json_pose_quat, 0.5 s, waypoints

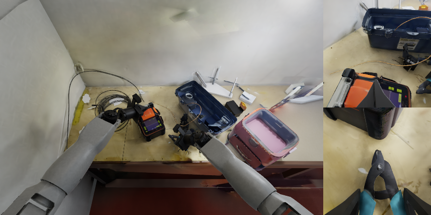R 562 -30 39, 38 49 -78, 80 -60 1, 55. L 663 148 215, 57 -71 -41, -78 -62 0, 0. Base. Head 0 54. Camera 162 60 913, 59 1 -81, 0 -100 -1
{"right": {"position": [0.562, -0.030, 0.039], "rotation": [0.140, -0.845, -0.423, -0.297], "gripper": 0.055}, "left": {"position": [0.663, 0.148, 0.215], "rotation": [0.235, 0.758, -0.364, 0.487], "gripper": 0.000}, "base": [0.000, 0.000, 0.000], "head": [0.000, 0.946]}

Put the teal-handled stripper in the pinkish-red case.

{"right": {"position": [0.530, -0.106, 0.124], "rotation": [0.114, -0.874, -0.364, -0.302], "gripper": 0.014}, "left": {"position": [0.663, 0.149, 0.215]}}
